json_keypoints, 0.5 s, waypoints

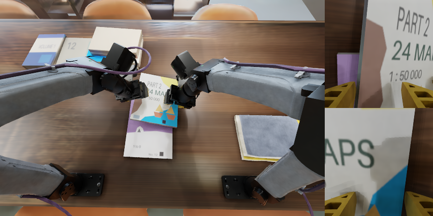R 306 -43 36, 6 34 -94, -8 -94 -34, 46. L 323 102 73, 26 -30 -92, 5 -94 32, 45. Camera 54 1 554, 41 1 -91, 1 -100 0
{"right": {"points": [298.5, -83.6, 149.1, 308.4, -11.8, 47.8, 303.1, -74.0, 25.0]}, "left": {"points": [292.1, 138.1, 182.9, 324.4, 71.2, 83.1, 321.1, 132.8, 62.1]}}

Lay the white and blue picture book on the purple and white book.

{"right": {"points": [203.1, -32.6, 194.5, 221.3, 50.0, 103.3, 222.3, -8.4, 74.0]}, "left": {"points": [202.2, 146.9, 204.1, 223.1, 59.3, 118.4, 221.6, 115.3, 85.4]}}
